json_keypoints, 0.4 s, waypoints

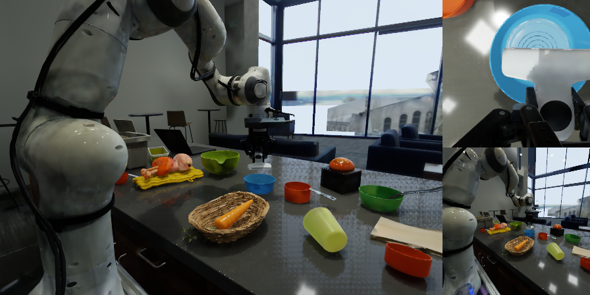R 632 32 103, 0 0 -100, -66 75 0, 32. Camera -112 -447 342, 73 65 -20, 66 -75 -2
{"arm": {"points": [632.1, 32.2, 223.4, 649.6, 12.9, 103.4, 615.2, 52.0, 103.4]}}

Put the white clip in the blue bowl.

{"arm": {"points": [632.6, 30.9, 196.6, 639.5, 22.6, 76.7, 626.1, 38.1, 76.6]}}
